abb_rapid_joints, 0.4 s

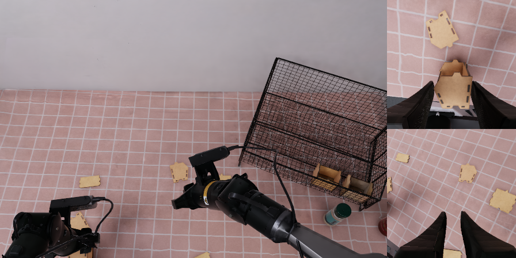R joints 47 92 -66 -1 38 27, 268 8 157, 30 36 -88, 42 -88 -22, 20. L joints -3 67 -31 -3 57 -9, 155 284 84, 0 0 -100, 13 -99 0, 51. Camera 18 8 939, 47 0 -88, 0 -100 1
T_ROB_R: MoveAbsJ [47.2,92.1,-66.3,-1.1,38.4,26.9], vmax, fine, tool0;
T_ROB_R: g_MoveTo 19.6;
T_ROB_L: MoveAbsJ [-3.5,67.0,-31.1,-3.3,57.3,-9.4], vmax, fine, tool0;
T_ROB_L: g_MoveTo 50.6;

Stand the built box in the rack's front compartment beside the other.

T_ROB_R: MoveAbsJ [30.4,97.3,-77.1,36.0,60.2,-14.7], vmax, fine, tool0;
T_ROB_R: g_MoveTo 20.3;
T_ROB_L: MoveAbsJ [-20.9,53.2,-28.7,-4.0,48.4,-6.4], vmax, fine, tool0;
T_ROB_L: g_MoveTo 40.1;
